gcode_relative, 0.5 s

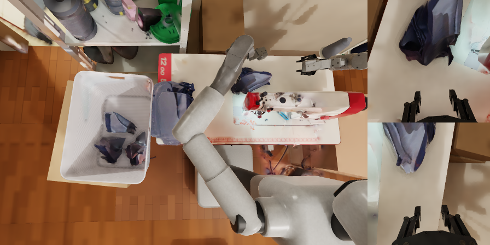R 575 -161 215, 32 31 -90, 91 17 38, 36. L 530 157 194, 8 -23 -97, -90 -44 3, 50. Camera 199 430 1008, 13 -5 -99, 0 -100 5

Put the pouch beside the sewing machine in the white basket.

T1 G91 G1 X-0.4 Y-0.3 Z0.0 A0.0 B0.0 C0.0 S36.1
T2 G91 G1 X36.6 Y-91.3 Z-45.4 A2.2 B2.9 C-4.0 S49.9
